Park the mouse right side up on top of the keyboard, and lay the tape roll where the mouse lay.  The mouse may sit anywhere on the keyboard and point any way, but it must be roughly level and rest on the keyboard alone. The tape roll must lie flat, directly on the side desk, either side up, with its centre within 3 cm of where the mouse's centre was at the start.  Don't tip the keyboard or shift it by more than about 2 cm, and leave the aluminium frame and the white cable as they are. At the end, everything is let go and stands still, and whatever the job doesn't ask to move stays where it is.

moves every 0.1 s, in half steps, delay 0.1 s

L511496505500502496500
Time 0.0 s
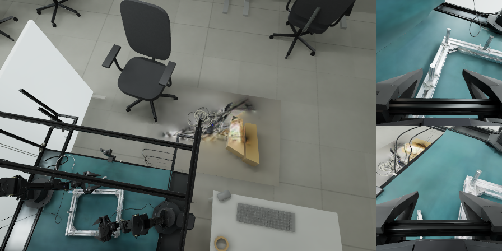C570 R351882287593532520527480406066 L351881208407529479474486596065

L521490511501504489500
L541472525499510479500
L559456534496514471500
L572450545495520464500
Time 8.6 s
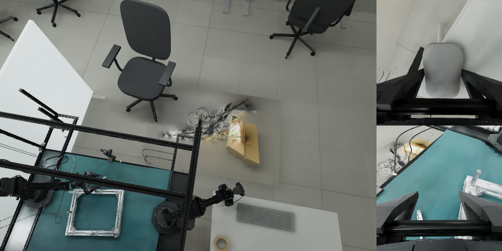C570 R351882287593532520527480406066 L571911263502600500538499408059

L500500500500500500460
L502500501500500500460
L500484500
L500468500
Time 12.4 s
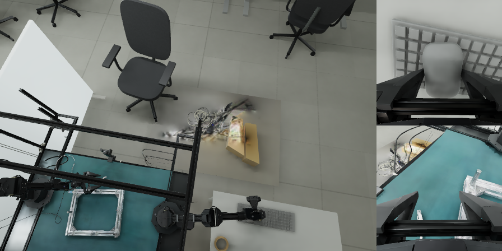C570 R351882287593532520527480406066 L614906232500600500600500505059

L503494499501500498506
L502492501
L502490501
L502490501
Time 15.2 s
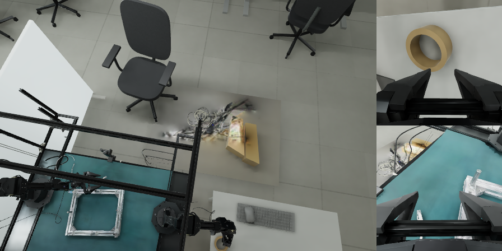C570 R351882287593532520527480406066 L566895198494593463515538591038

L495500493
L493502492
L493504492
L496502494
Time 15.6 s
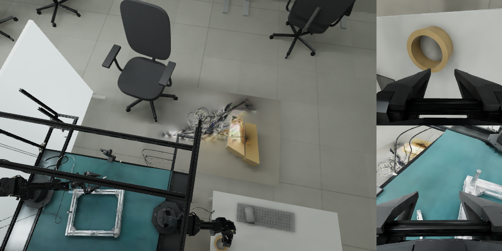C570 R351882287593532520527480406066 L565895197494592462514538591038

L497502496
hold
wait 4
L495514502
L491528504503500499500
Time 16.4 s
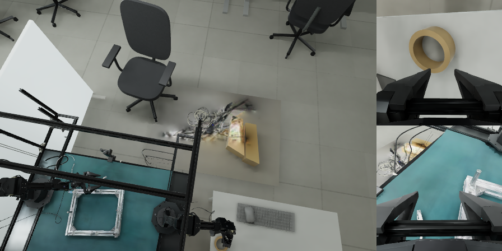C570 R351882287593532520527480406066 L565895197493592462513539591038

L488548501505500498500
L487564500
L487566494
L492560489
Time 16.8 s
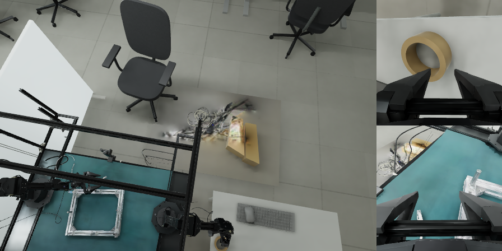C570 R351882287593532520527480406066 L563903196494593464512537592038

L495546488
L496536491
L496524496
L498514499
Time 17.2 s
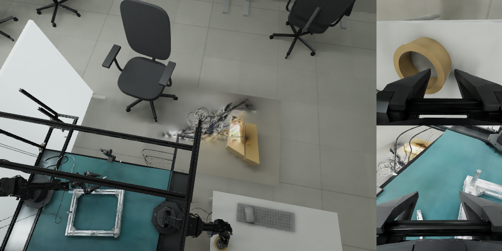C570 R351882287593532520527480406066 L563909194495593464512537592038

L496510503
L497508501
L497508501
L497508501
L497508501
L499506502
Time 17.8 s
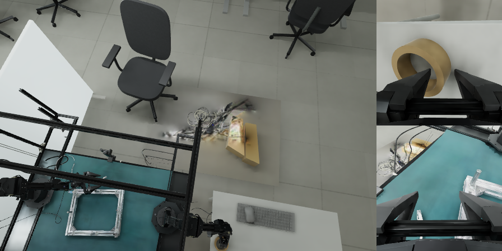C570 R351882287593532520527480406066 L563910194494593464513536592038

hold
hold
hold
L500502500502500501462
L500500500502500501462
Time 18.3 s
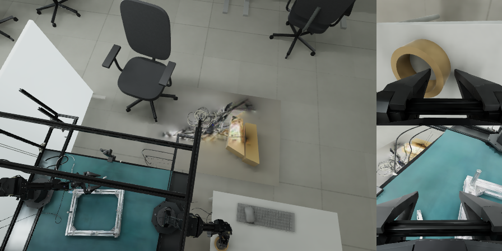C570 R351882287593532520527480406066 L562910195494593464513536592024

L500498500501500498476
L501496498500500500487
L500498500500500500487
L501498498500500500488
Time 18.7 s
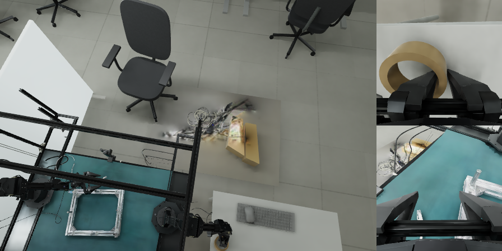C570 R351882287593532520527480406066 L562910195494593465513536592013

L501484503
L501472507
L505444522
L515418537501500494490
L525422580506498492490
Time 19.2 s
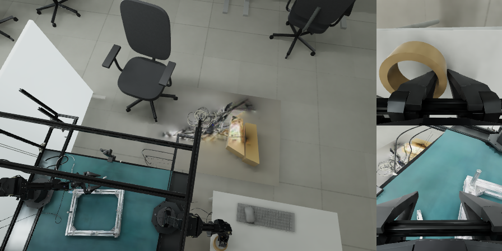C570 R351882287593532520527480406066 L561905196490593465514536592013

L532438616511496492490
L533462646513496491490
L534472656516498490490
L532478656518498491490
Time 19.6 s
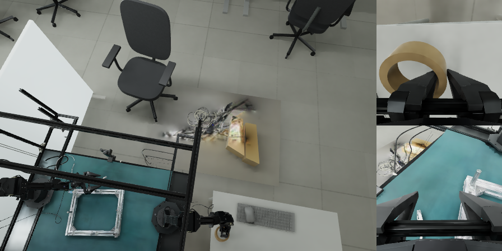C570 R351882287593532520527480406066 L564900218493596472513529595013

L528482655517498493490
L525488653516500495490
L526494654516500495490
L525494644516500495490
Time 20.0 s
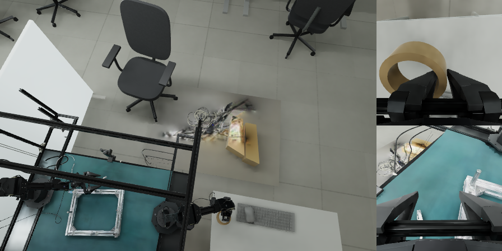C570 R351882287593532520527480406066 L568898243496598481514519597013

L522496636516500495490
L520500622516500495490
L518506612513500495490
L514522585511500496490
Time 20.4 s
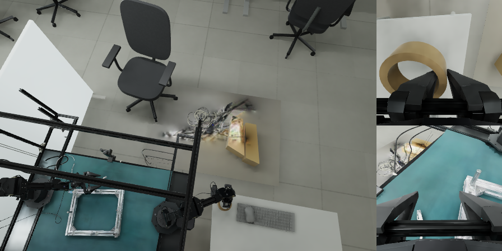C570 R351882287593532520527480406066 L571899263497599489514511598013

L510536565508500497490
L510540543506500496490
L507538530
L507530521
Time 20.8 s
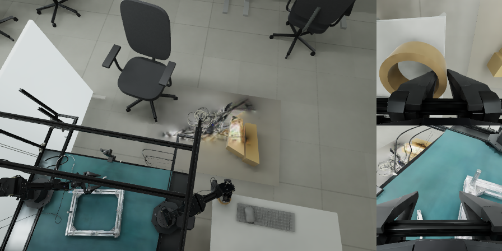C570 R351882287593532520527480406066 L572907270498600492514508599013

L504522515
L502510514
L498502513
L498496513
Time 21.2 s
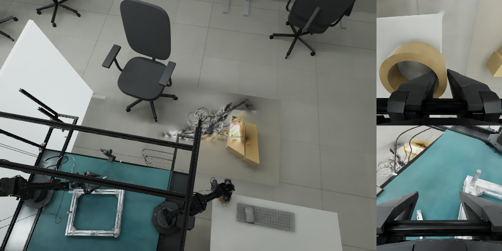C570 R351882287593532520527480406066 L573910270498600492514508599013

L498498513
L498498513
L496498512
L496498512
L501498507
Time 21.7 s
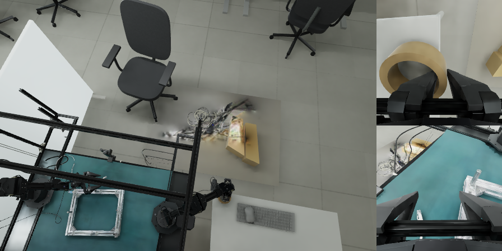C570 R351882287593532520527480406066 L572910272499600493514507599013

L500498504
hold
L502496501
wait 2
L500502500
L503504499
L500506500500500500525
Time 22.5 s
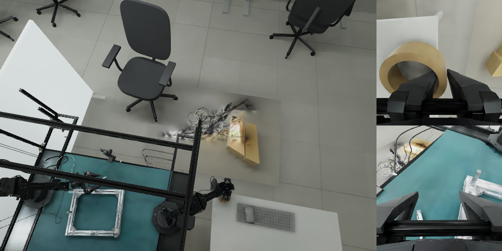C570 R351882287593532520527480406066 L572910272499600493514507599013

L500504500500500500525
L496506498499500502519
L496506498
L496506498
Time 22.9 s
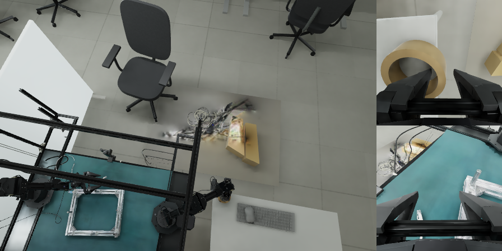C570 R351882287593532520527480406066 L572910272499600493514507599036

L498504499
L498504499
L500492500500500500529
L499478502500500500529
L503446504500500500517
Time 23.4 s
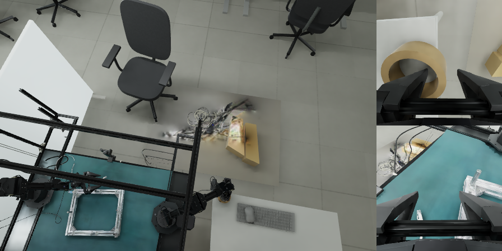C570 R351882287593532520527480406066 L572910272498600493514508599061

L505418507
L513400511503500495500
L514398512504500493500
L513422511504500493500
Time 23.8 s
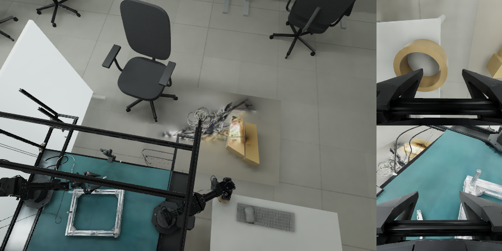C570 R351882287593532520527480406066 L571900272495600491514509599064

L511438510504498493500
L510456507504498493500
L511468505504500493500
L511472505503500495500
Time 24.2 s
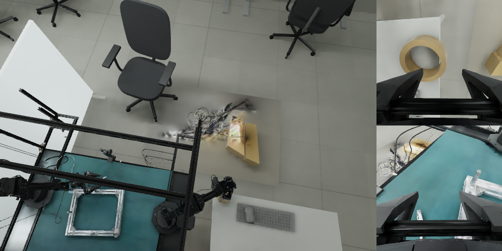C570 R351882287593532520527480406066 L571896273496600491514509599064

L511472505504500493500
L511474505504500493500
L511476505503500495500
L509480504
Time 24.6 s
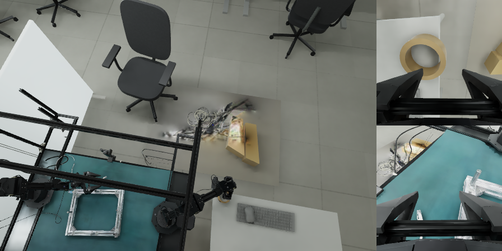C570 R351882287593532520527480406066 L572894273497600492514508599064

L505488503
L502494501
hold
hold
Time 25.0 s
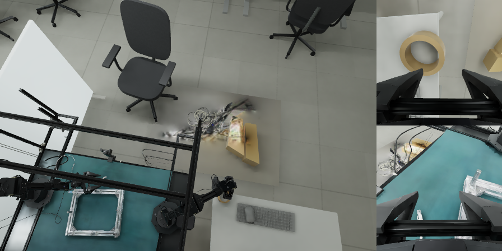C570 R351882287593532520527480406066 L572892273498600493515508599064

hold
hold
hold
hold
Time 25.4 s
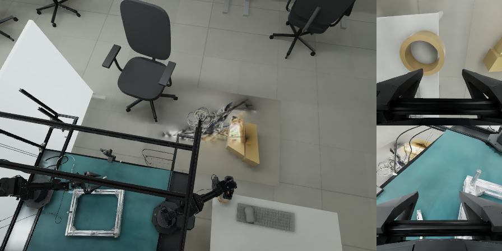C570 R351882287593532520527480406066 L572892273498600493515508599064

hold
hold
hold
hold
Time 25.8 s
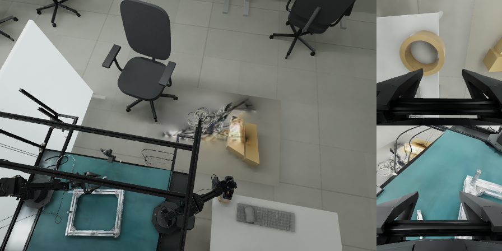C570 R351882287593532520527480406066 L572892274498600493515507599064

hold
hold
hold
hold
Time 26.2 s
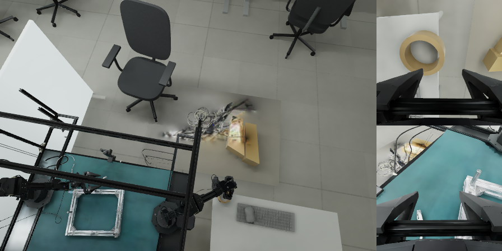C570 R351882287593532520527480406066 L572892274498600493515507599064

done
